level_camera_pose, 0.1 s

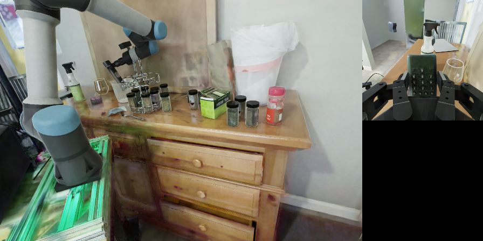R -422 145 1092, -94 29 20, 20 -3 98, 45. Camera 355, -5 44 89, 99 12 0
R394536523406529520520497598045

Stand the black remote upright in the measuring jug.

R393543523406527518519500598005
